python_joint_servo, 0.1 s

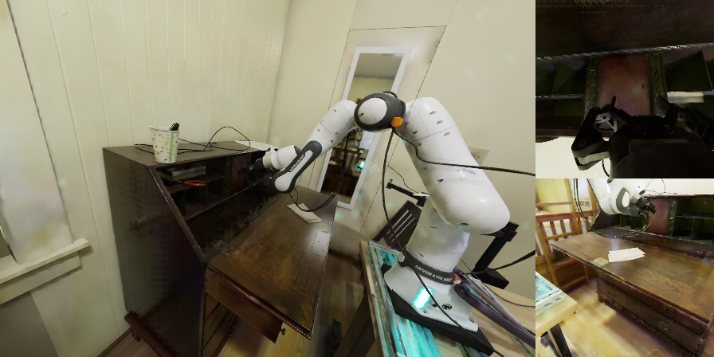R joints -16 38 -3 -111 -14 210 11, 772 -196 148, 84 -15 -53, 18 98 0, 88. Camera 354 587 435, 31 -89 -32, -91 -38 17
arm.servo_j([-0.272, 0.668, -0.044, -1.945, -0.238, 3.665, 0.186])
arm.gripper.move(0.088)

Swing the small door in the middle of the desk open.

arm.servo_j([-0.278, 0.672, -0.039, -1.937, -0.245, 3.653, 0.190])
